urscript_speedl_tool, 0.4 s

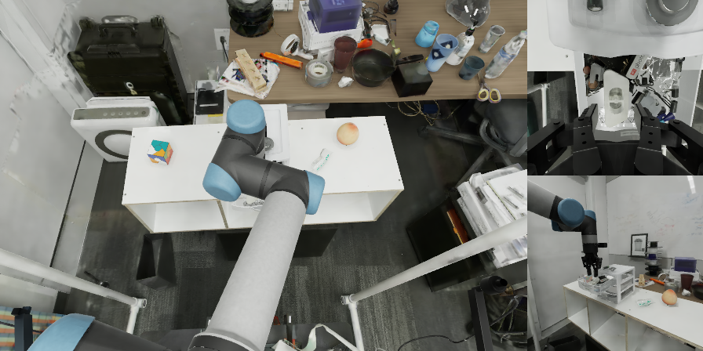R -37 823 399, 0 100 -1, 100 0 5, 42. Camera 1303, 0 89 45, 100 0 0

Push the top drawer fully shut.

speedl(in_tool([0.000, 0.000, 0.000, 0.00, 0.00, 0.00]), a=5)
rq_move(128)
